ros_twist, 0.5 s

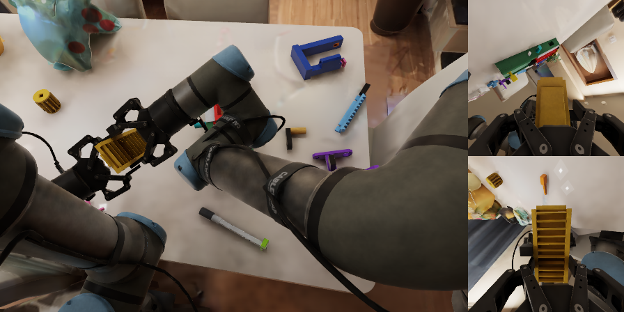R 334 341 232, -48 77 -42, -54 -64 -55, 71. L 360 354 191, 75 -67 0, 56 62 55, 87. Camera 84 12 758, 45 15 -88, 16 -98 -8

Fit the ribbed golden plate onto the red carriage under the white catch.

right_twist: {linear: {x: 0.000, y: 0.000, z: 0.000}, angular: {x: 0.00, y: 0.00, z: 0.00}}
right_gripper: {position: 0.030}
left_twist: {linear: {x: -0.023, y: 0.019, z: 0.001}, angular: {x: 0.00, y: 0.00, z: 0.00}}
left_gripper: {position: 0.088}
